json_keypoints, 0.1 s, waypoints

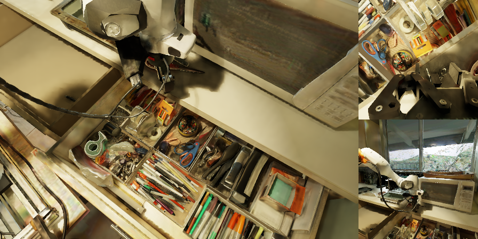R 573 -258 255, 0 0 -100, 52 86 0, 58. Camera 312 -543 757, 34 29 -89, 64 -77 0
{"arm": {"points": [573.0, -257.8, 374.6, 552.6, -291.7, 254.8, 593.0, -224.7, 254.4]}}

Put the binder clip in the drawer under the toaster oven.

{"arm": {"points": [571.2, -256.5, 377.9, 551.2, -290.2, 258.0, 591.5, -223.3, 257.9]}}
